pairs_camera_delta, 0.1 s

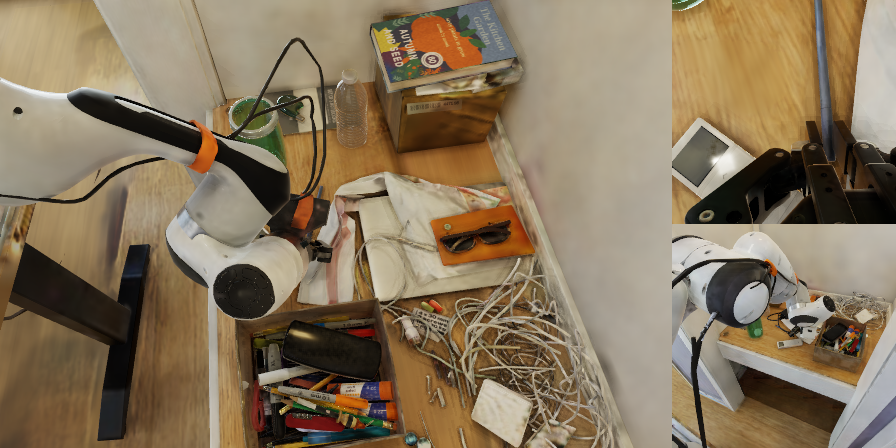R -61 31 823, 13 -14 98, 98 19 -10, 16. Camera 769, 0 -46 -89

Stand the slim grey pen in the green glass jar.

position x=-4 y=+3 z=+5 rotation rx=+0.0 ry=-0.5 rz=+0.2
